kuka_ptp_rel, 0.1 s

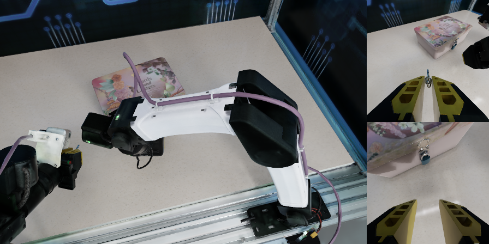R joints 62 116 86 -57 27 75, 251 6 71, 43 -16 -89, -25 -97 5, 40. L joints -30 37 19 -15 -4 -3, 233 185 130, 76 -35 -55, -42 -91 -1, 12. Camera -103 -8 702, 53 -13 -84, -23 -97 0

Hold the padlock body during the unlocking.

R: PTP_REL {A1 0.37, A2 -1.64, A3 -5.07, A4 6.61, A5 2.54, A6 -2.95}
L: PTP_REL {A1 0.06, A2 0.10, A3 0.05, A4 -0.29, A5 0.18, A6 0.19}
L: GRIP(0.0)
